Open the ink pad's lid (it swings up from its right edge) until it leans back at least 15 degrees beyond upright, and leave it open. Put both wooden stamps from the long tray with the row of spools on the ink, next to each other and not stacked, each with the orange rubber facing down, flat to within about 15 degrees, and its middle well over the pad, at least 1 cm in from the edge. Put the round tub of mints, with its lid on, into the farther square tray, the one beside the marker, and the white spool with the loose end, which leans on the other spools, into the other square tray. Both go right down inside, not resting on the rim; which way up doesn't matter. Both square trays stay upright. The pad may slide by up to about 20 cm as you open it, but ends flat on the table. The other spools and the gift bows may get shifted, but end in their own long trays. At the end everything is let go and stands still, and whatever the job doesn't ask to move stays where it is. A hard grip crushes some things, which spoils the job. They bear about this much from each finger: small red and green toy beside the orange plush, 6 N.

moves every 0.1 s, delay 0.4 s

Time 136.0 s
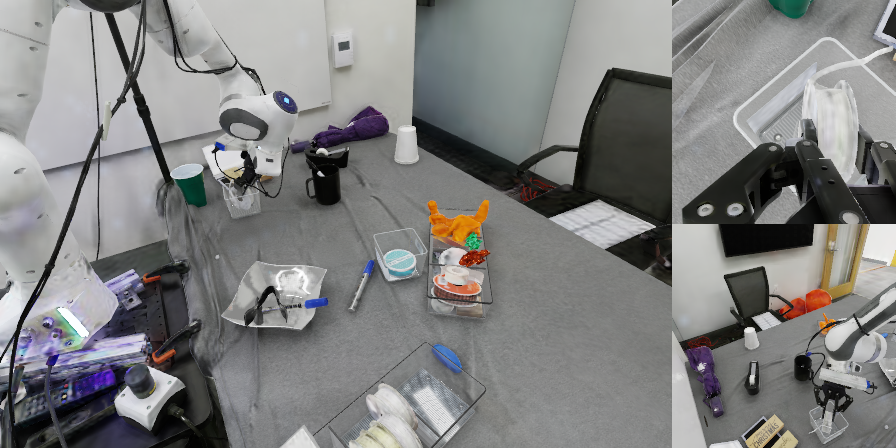C535 R420642504448581527546500589025e400499428

hold
hold
R500500500500501500518
R500500500500501500518
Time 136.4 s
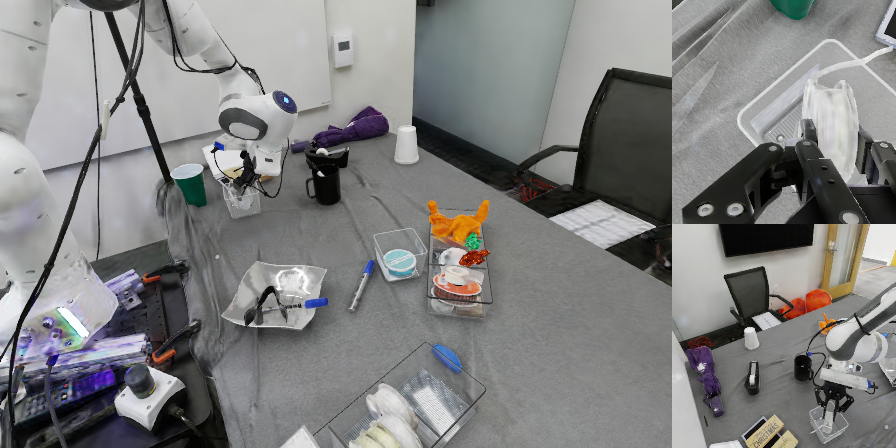C535 R419642503448581527546500589025e400499428

R501500500500501500518
R501500501500501500511
hold
hold
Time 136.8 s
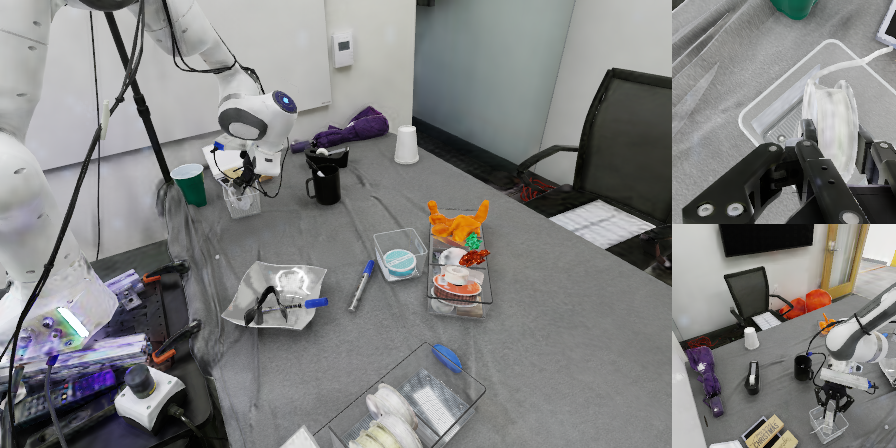C535 R419642503448581527546500589031e400499428

hold
hold
hold
hold
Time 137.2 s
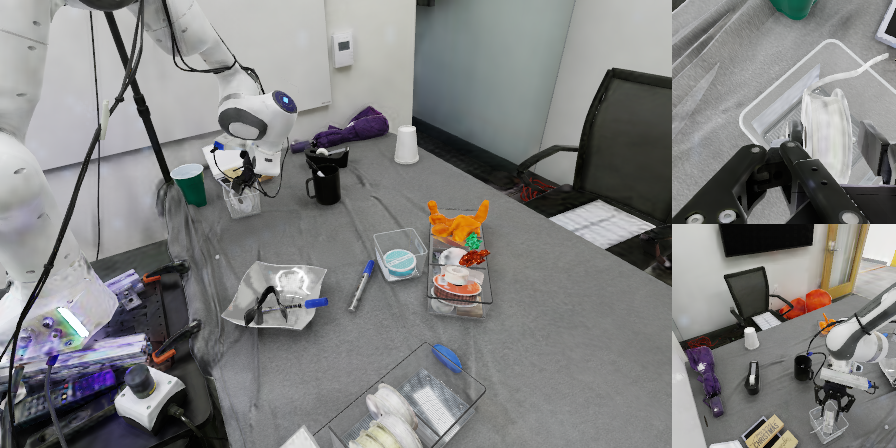C535 R419642503448581527547501588043e400498428

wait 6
R500478500500500500540
R500456500500500500540
R500431500500499500540
R498415496500499500531
R497417493499498500523
R495427490498498500515
R494449488498498500507
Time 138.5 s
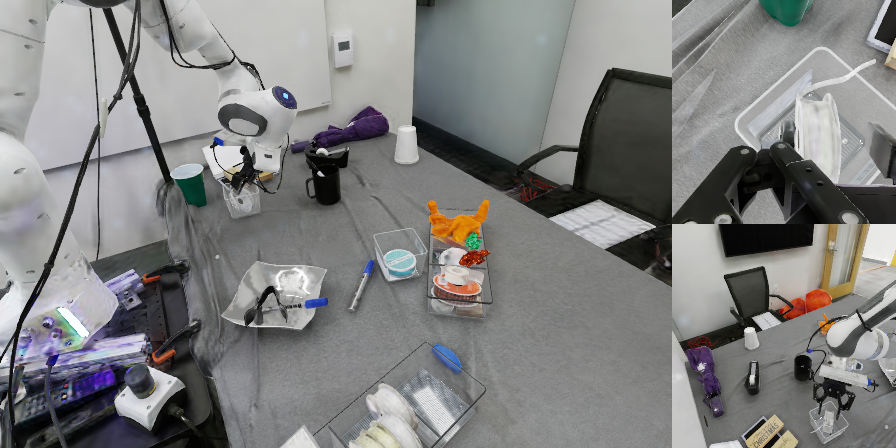C535 R420635505448581529548500588061e397495425

R495468488
R495487489497498500500
R497498490497498500500
R497503491497498500500
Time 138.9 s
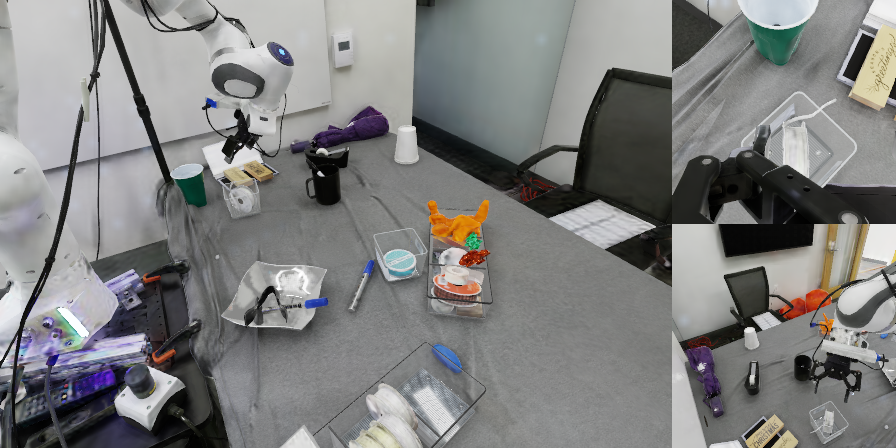C535 R420610506448580530548498588084e390486416

R498503493497498500500
R499502494
R500501495
R499500496
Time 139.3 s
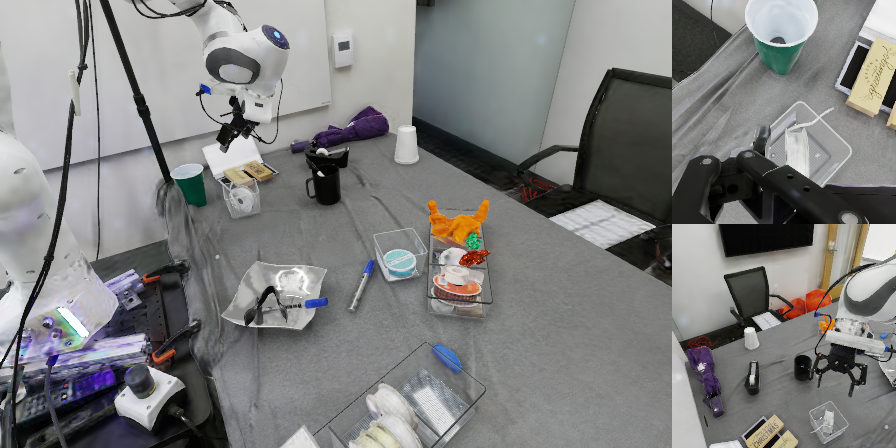C535 R420607505448580530548498588084e387484413

R500500498
hold
hold
hold
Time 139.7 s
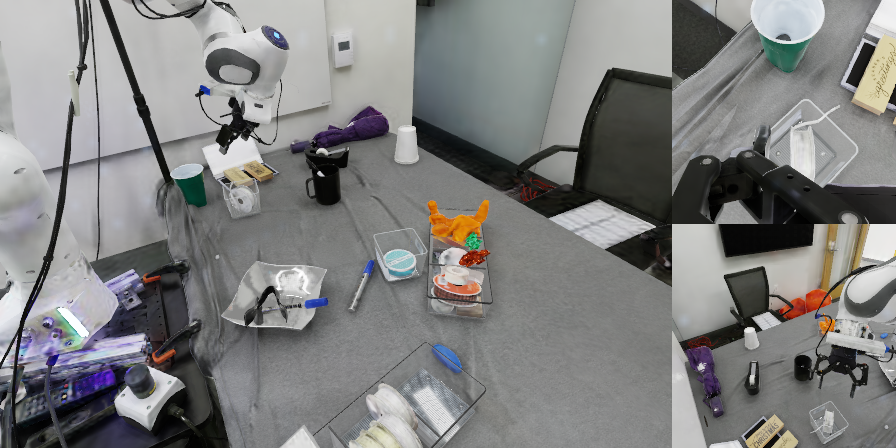C535 R419607504448581528547500588084e387484413

hold
hold
hold
hold
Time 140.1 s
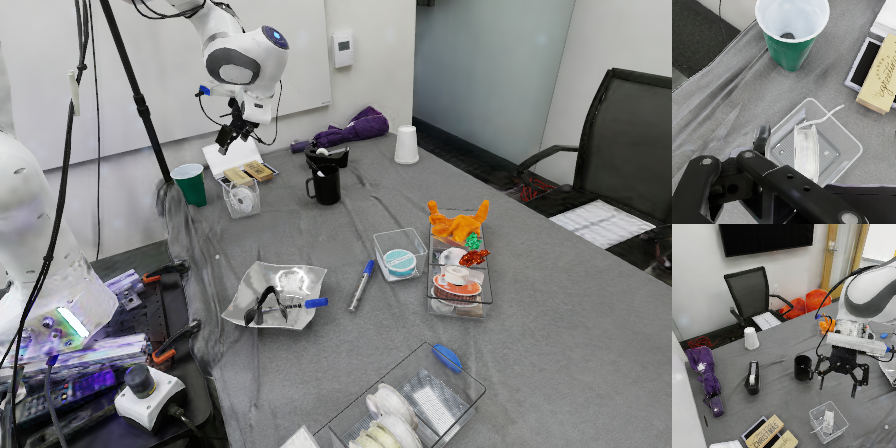C535 R419607503448581527547501588084e387484413

hold
hold
hold
hold
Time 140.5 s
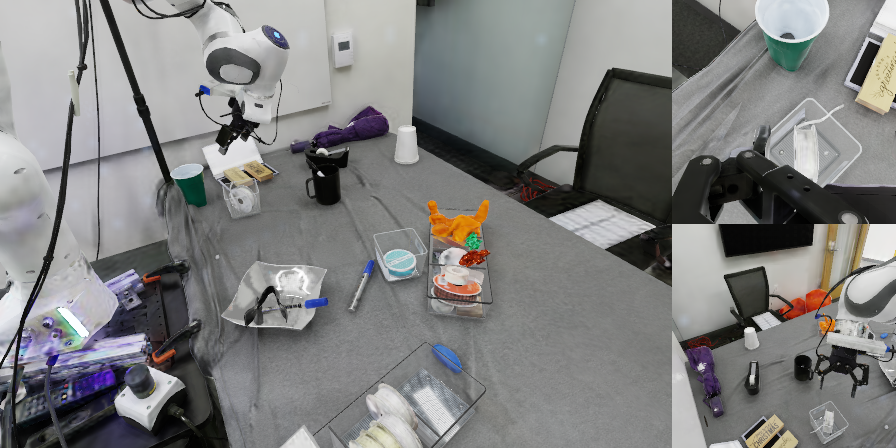C535 R419607503448581527547501588084e387484413

hold
hold
hold
hold
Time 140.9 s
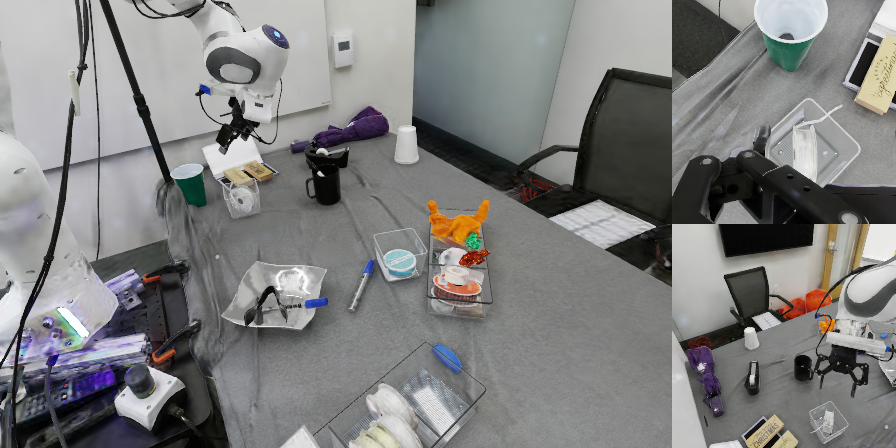C535 R419607503448581527547500588084e387484413

hold
hold
hold
hold
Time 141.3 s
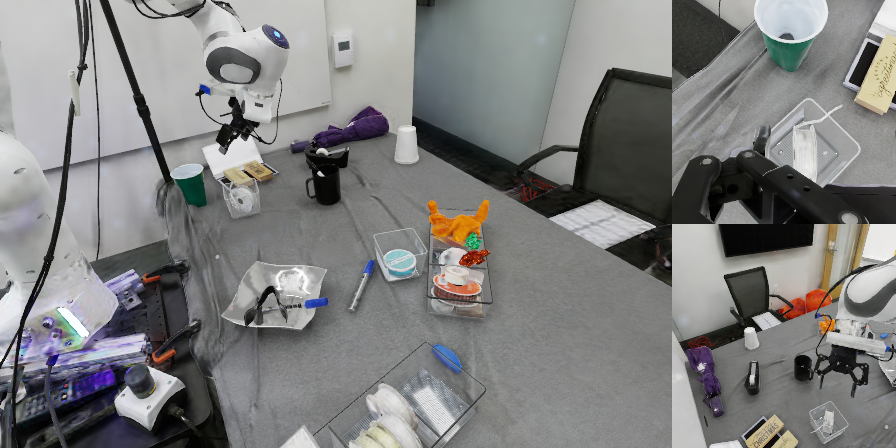C535 R419607503448581527547500588084e387484413

done
